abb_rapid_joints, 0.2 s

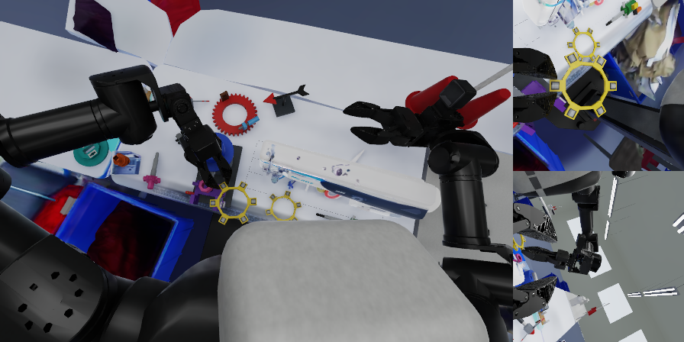R joints 149 -146 -156 -79 -56 26 91, 418 -91 340, -23 94 25, 87 31 -38, 53. L joints -70 76 -87 -125 22 1 -79, 226 173 203, -48 -40 -78, -72 69 8, 18. Camera 149 58 863, 20 5 -98, 24 -97 0
T_ROB_R: MoveAbsJ [148.8,-145.7,-155.9,-78.9,-55.6,26.3,91.0], vmax, fine, tool0;
T_ROB_R: g_MoveTo 53.0;
T_ROB_L: MoveAbsJ [-70.2,75.7,-87.0,-124.5,21.9,1.1,-78.8], vmax, fine, tool0;
T_ROB_L: g_MoveTo 18.4;

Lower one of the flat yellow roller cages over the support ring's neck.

T_ROB_R: g_MoveTo 53.5;
T_ROB_L: MoveAbsJ [-79.9,71.4,-91.8,-112.0,25.0,-9.2,-85.4], vmax, fine, tool0;
T_ROB_L: g_MoveTo 5.8;
